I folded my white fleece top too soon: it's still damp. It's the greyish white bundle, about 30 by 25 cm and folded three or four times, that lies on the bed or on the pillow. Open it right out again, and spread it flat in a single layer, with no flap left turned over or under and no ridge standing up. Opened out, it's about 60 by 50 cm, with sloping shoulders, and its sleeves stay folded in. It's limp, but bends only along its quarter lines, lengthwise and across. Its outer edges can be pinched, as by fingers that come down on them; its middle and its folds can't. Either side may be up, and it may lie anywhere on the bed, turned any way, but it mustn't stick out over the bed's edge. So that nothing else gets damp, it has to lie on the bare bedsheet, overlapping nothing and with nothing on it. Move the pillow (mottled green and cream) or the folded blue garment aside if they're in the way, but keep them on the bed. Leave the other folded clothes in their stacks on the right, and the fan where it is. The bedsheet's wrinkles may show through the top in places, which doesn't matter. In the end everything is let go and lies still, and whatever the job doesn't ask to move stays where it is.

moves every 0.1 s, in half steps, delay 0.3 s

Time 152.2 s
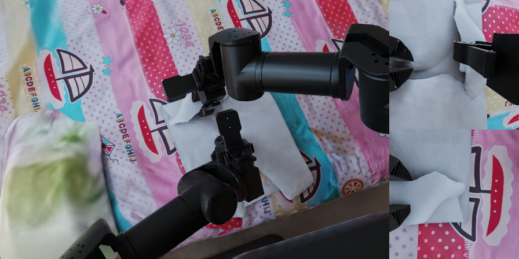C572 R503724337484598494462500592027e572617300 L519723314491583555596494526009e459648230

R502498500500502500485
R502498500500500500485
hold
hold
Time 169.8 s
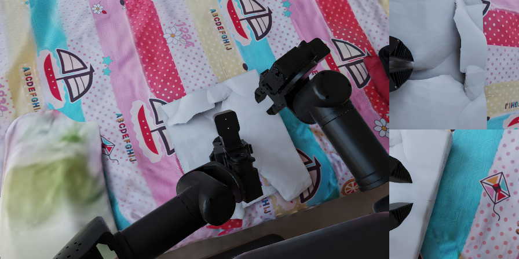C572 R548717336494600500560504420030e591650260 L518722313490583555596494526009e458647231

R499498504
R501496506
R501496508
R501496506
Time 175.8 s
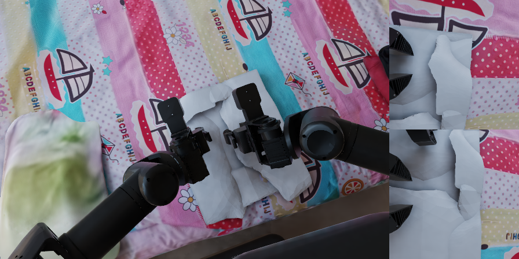C572 R526719319477590538591505541035e614638268 L497723318503588548592480532027e441643228

hold
hold
hold
L500502500
L500504502
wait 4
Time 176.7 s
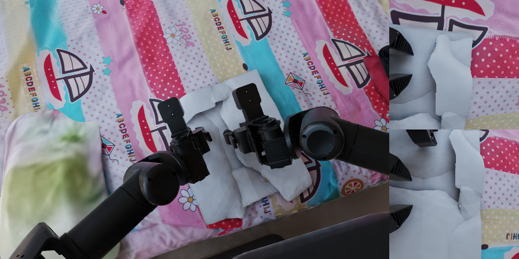C572 R526719319477590538591505541035e614638268 L498724318503588548592479532028e441643228

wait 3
L500502500
R500506500
R498512500
R500512502 L500502500
R498512502
R498514502
R498512500
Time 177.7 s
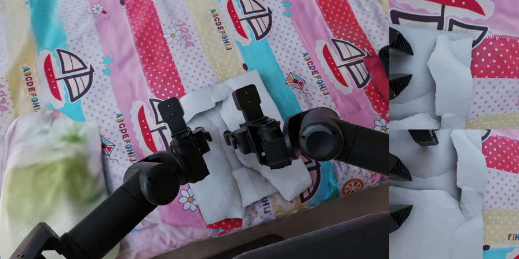C572 R526720318477590538591505542035e614638268 L498724318503588548592479532028e441643228

R498510502
R498512502
R500500500 L500502500
R500500500
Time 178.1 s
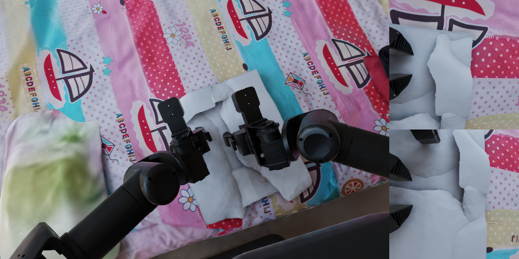C572 R526723318477590538591505542036e613638267 L498724318503588548592479532028e441643228

hold
hold
hold
R500502500500500500464
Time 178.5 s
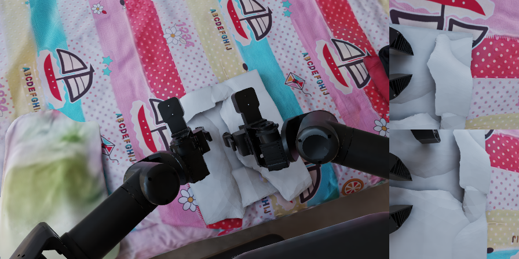C572 R526723318477590538591505542036e613639267 L498724318503588548592479532028e441643228

R500502500500500500464
R496502497500500502473
R502504500500500500489 L500502500
R502502500500500498489
R502502500500500498489
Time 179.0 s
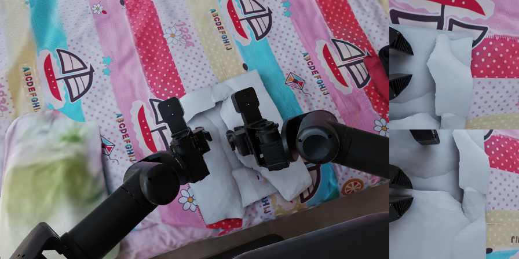C572 R526723318477589538591506542012e613639267 L498724318503588548592479532028e441643228

hold
hold
hold
hold
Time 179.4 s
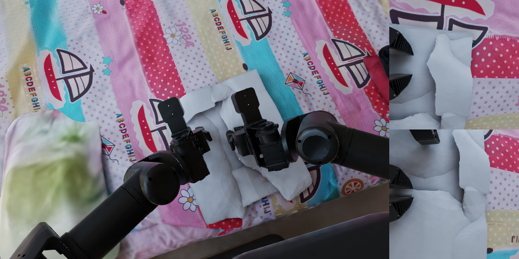C572 R526723318477589538591506541012e613639267 L498724318503588548592479532028e442643228

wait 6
R504494501 L500502500
R506486501
R508482503
R508482503
R510480503
R509480505
R509480505
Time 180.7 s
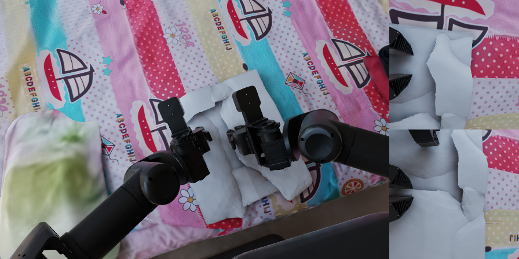C572 R526721318477589538591506541011e614638267 L498724318503588548592479532028e442643229

R509484505
R509484505
R510482503502500498490 L496502499
R510480503 L496502499
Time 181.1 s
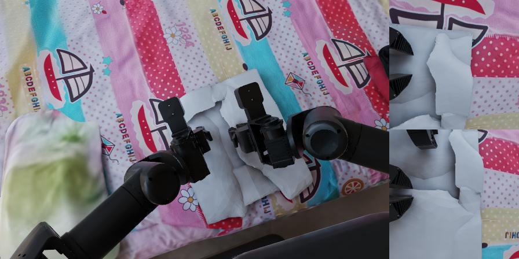C572 R527717318477589538591506541011e616637268 L498724318503588548592479532028e442643229

R510480503 L494504497
R510480503 L494504497
R508480503502500500490 L492506499
R508478503 L492506499
